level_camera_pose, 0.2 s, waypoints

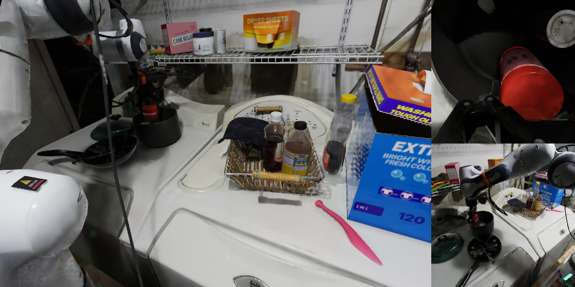R -305 344 877, -1 100 -2, -89 -2 -45, 63. Camera 452, -4 51 86, 100 7 0
R424586469499600498411498455063

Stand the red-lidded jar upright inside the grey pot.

R424587468500600500411500455024
